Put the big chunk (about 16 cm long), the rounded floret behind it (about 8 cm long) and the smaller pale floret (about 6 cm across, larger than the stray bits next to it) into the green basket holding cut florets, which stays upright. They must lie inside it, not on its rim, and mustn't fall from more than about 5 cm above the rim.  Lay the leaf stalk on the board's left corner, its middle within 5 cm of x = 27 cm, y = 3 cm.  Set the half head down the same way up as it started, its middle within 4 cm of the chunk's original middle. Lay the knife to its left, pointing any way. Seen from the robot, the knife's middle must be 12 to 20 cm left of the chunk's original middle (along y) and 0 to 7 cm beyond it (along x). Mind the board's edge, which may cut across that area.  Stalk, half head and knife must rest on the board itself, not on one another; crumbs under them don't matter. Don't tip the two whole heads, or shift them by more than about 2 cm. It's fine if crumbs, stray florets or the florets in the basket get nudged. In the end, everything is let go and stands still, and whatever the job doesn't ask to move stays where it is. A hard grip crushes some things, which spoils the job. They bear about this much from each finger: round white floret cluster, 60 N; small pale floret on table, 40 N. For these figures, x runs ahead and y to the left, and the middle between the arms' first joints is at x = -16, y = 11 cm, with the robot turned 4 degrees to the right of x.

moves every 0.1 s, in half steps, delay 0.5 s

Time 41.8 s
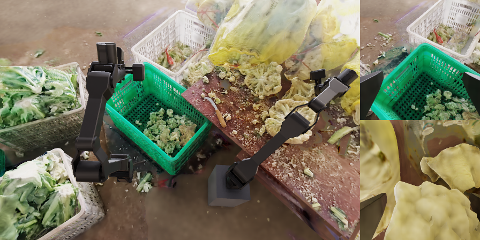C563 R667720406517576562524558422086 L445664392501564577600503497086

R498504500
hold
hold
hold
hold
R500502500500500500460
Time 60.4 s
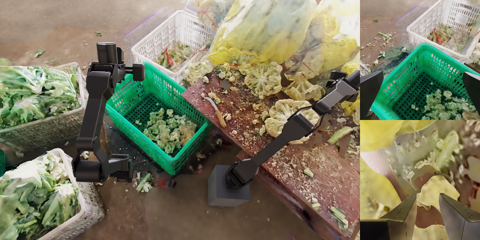C563 R679709396538573557483566427022 L445664392501564577600503497086

R475476489462462465518
R477478488462462465500
R478478490463462467500
R479478488463462469500
R482482489470470475500
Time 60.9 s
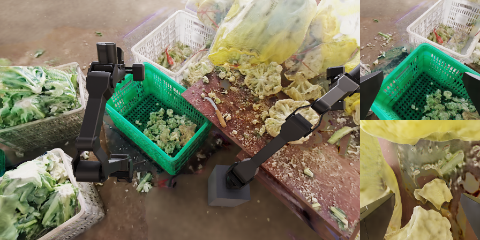C563 R674700393542575551524545414085 L445664392501564577600503497086

R484486493476476482500
R493494495488488490500
hold
hold
hold
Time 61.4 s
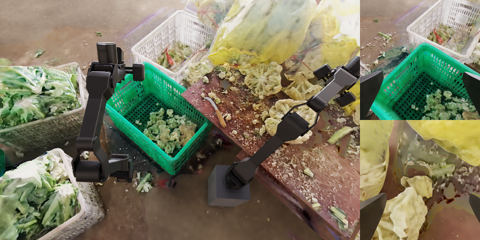C563 R670694391546577544557512419087 L445664392501564577600503497086

hold
R514518509
R527538521
R534546528502502500500
R536548525504502497500
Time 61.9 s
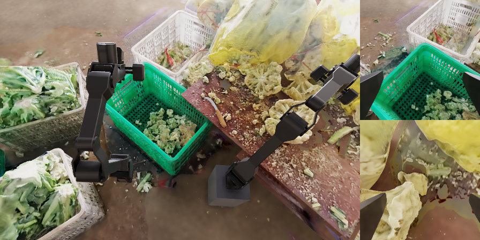C563 R669694391547577542562505421087 L445664392501564577600503497086

R529536521
R522528518
R506518507
R495514497
R493510485496502503500
R496500480495502505500
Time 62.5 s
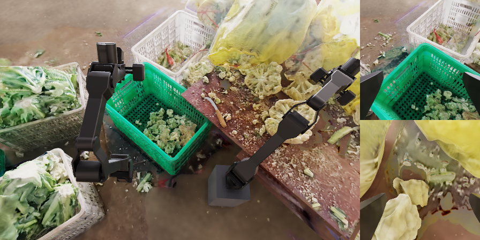C563 R676704396549576543561506421087 L445664392501564577600503497086

R497502476493504507500
R499502476493504507500
R499502474493504507500
R499502474494502509500
R495504475494502509500
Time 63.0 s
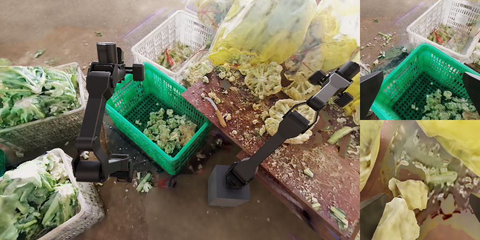C563 R676707394548578541560505420087 L445664392501564577600503497086

R491504475494502509500
R493504487495502505500
R497502496
hold
hold
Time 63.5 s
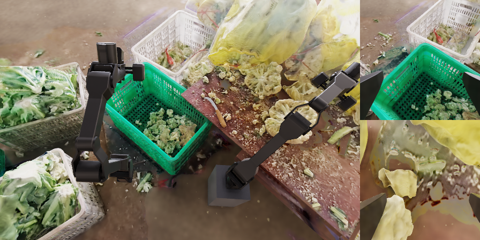C563 R676706388544583535557505418087 L445664392501564577600503497086

hold
hold
hold
R494502489497500505500
R489502478495502507500
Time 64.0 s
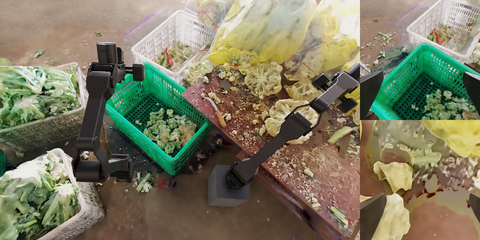C563 R675707386542584533556505417087 L445664392501564577600503497086

R485502475495502505500
R483502475497502505500
R481502479
R481502479
R480502480
R478502482
R476502482
R474502485
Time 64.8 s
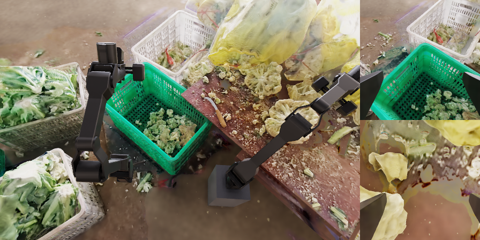C563 R671707380539587530555504416087 L445664392501564577600503497086

R486502491
R495500497
R502498500
R502496500
R502476500
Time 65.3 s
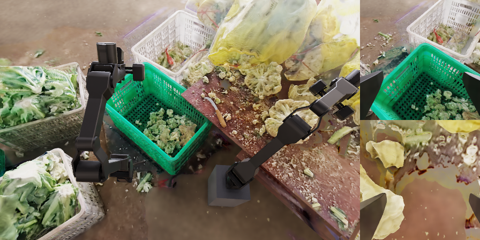C563 R667706376540587530554505416087 L445664392501564577600503497086

R500462500
R482464502498498502500
R464478503496496503500
R452492504497494505500
R452496504496494503500
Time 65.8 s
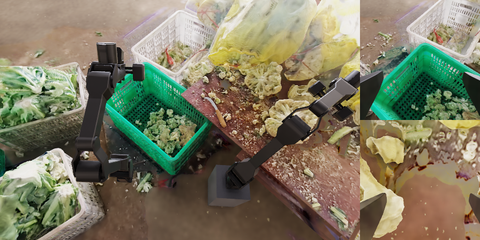C563 R666706375539587530555505416087 L445664392501564577600503497086

R472496502
R490496500
hold
hold
hold
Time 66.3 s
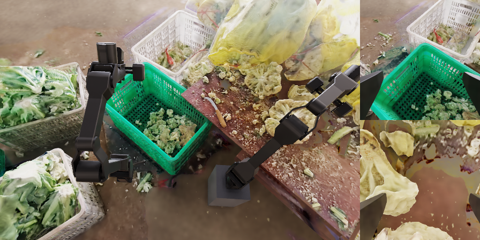C563 R658701376535589529558504419087 L445664392501564577600503497086

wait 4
R498514490494494509500
R498528480485488517500
R498530482485490515500
R500526488490494510500
R501516504497496505500
R502512510
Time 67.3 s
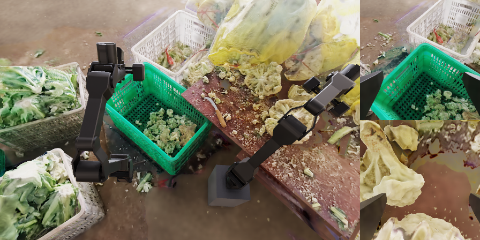C563 R657700376534590529559504419087 L445664392501564577600503497086

R505506515
R506502519500496500500
R506500521
R506500521
R506502521502498500500
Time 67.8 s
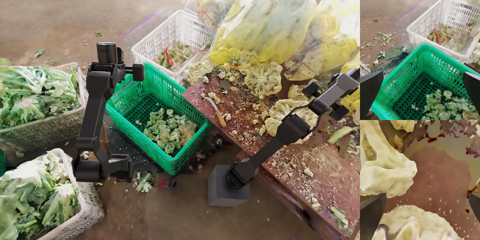C563 R657706374524594523563503423087 L445664392501564577600503497086

R504500522502496500500
R503500514
R501500506
R500500500
R498498498
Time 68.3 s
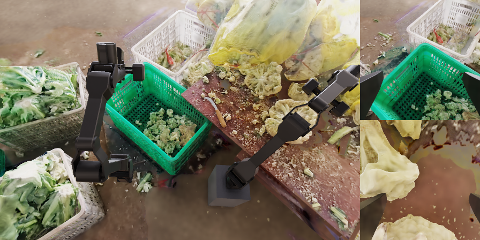C563 R659706378523594524565503424087 L445664392501564577600503497086

R498496498
R497496496
R503484495502502498500
R507474496
R524478497505506493500
R536488497508510490500
R544498497510512488500
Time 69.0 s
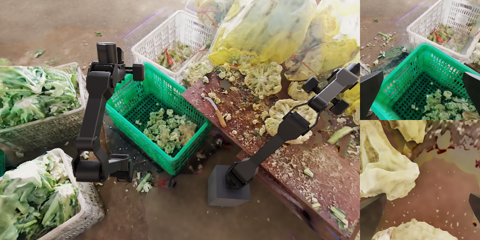C563 R659706380523594524565504424087 L445664392501564577600503497086

R546498497510514488500
R546500497510514490500
R544498497510512490500
R526500497505506495500
R508498498
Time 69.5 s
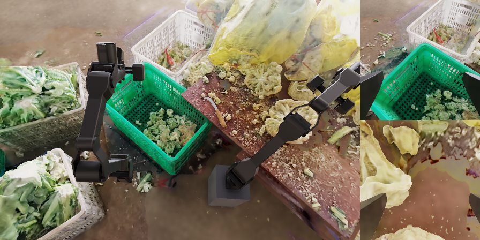C563 R665702379530591528561504421087 L445664392501564577600503497086

hold
hold
hold
hold
hold
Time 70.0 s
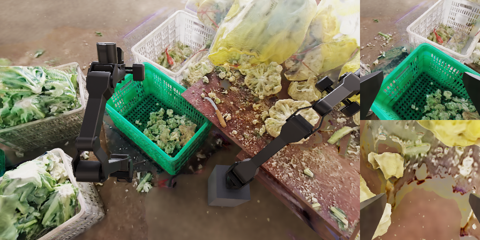C563 R673702378538587530555505417087 L445664392501564577600503497086

R502514502
R503528504
R497528507
R491518508
R483508506
R478500502
R477500497
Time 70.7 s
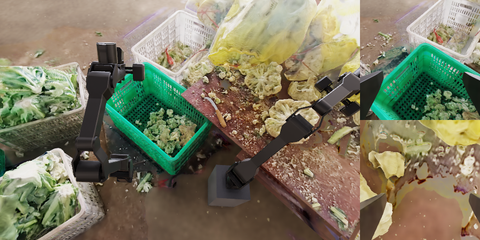C563 R673704379538587530556505417087 L445664392501564577600503497086

R480500492
R478500492
R476500495500498500500
R474502495
R475502497500496500500
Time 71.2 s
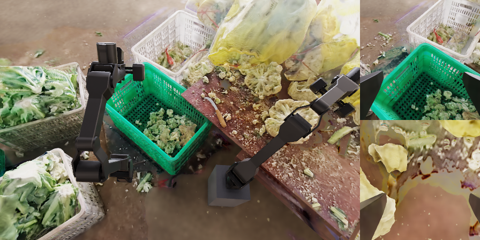C563 R669707379539587530555504417087 L445664392501564577600503497086

R475504497
R475502499500496500500
R484502499
R494500501
R502498500
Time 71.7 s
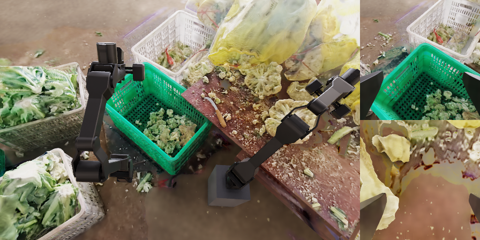C563 R663707378539587531556504417087 L445664392501564577600503497086

R502494498
R500478498
R498462500498498502500
R484464513495490505500
R469480527491482508500
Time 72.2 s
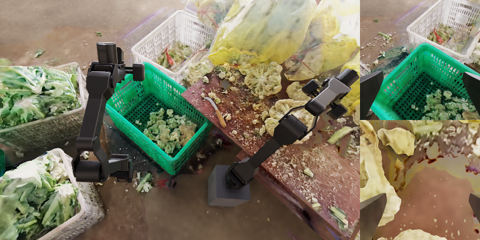C563 R661706377538587531557504418087 L445664392501564577600503497086

R458496535490478510500
R458500535492478510500
R475500519495486505500
R493502506
hold
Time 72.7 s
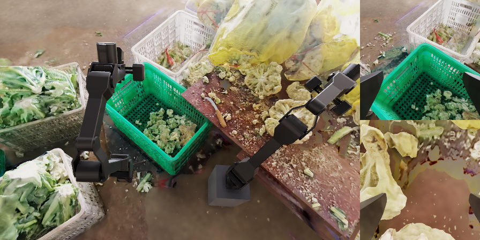C563 R658700380533589531562503422087 L445664392501564577600503497086

hold
hold
hold
R494516489497502505500
R488530480493502507500
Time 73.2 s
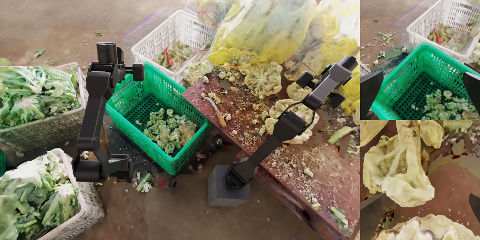C563 R652700384526592530570504429087 L445664392501564577600503497086

R490534480493502506500
R494524489
R502514500
R506508509
R509502516
R512502518500498502500
R512500520
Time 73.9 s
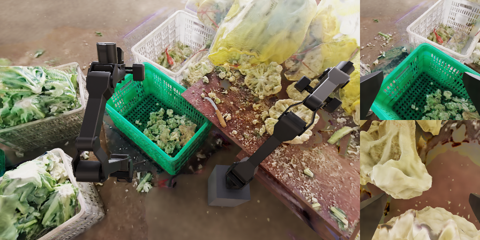C563 R651706381523594526569503428087 L445664392501564577600503497086

R512500518
R512500518502500498500
R512502520504498497500
R507504513
R503502504
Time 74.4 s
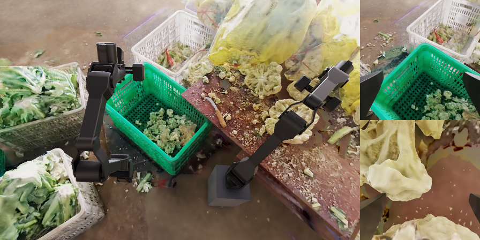C563 R653707384523594526570504428087 L445664392501564577600503497086

R500500498
hold
R500496498
R497496496
R503482493502502498500
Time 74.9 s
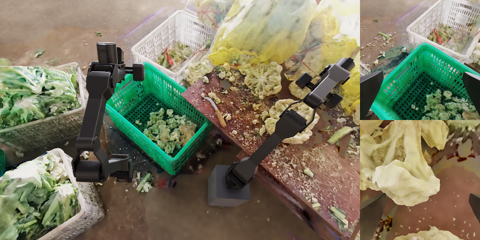C563 R655707388523593528570504429087 L445664392501564577600503497086

R507472493502504498500
R526478487505510495500
R542488483507514493500
R547500482508516490500
R547500480508516490500
R545500481509516492500
R543496483509514492500
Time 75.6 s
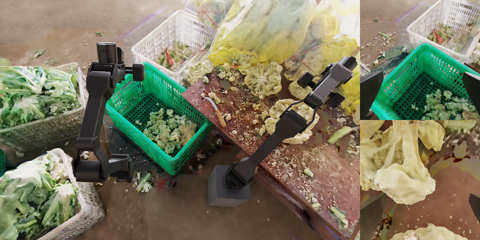C563 R658703386527592529568504426087 L445664392501564577600503497086

R524498489505508495500
R509500496
hold
hold
hold
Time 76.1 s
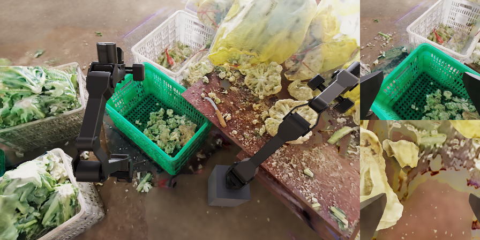C563 R668703381537588531558504419087 L445664392501564577600503497086

hold
R496512493
R493524487
R488524492
R488512500502502500500
